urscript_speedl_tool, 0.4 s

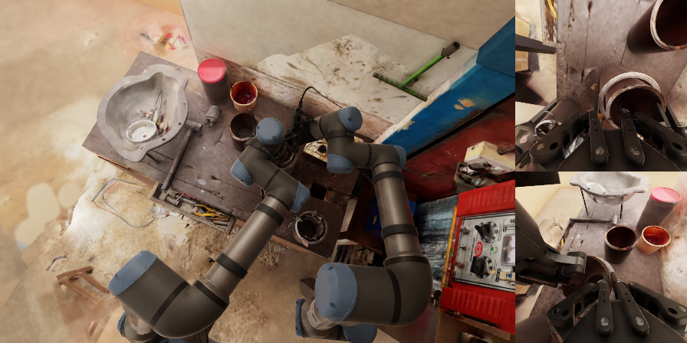R 94 1018 396, -60 80 10, 20 3 98, 10. L 76 1028 300, 14 99 -3, 20 0 98, 35. Camera 1248, 0 97 26, 100 0 0

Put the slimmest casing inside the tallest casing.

speedl(in_tool([0.000, 0.000, 0.000, 0.00, 0.00, 0.00]), a=5) # right
rq_move(254) # right
speedl(in_tool([0.002, -0.011, 0.000, 0.00, 0.00, 0.00]), a=5) # left
rq_move(152) # left
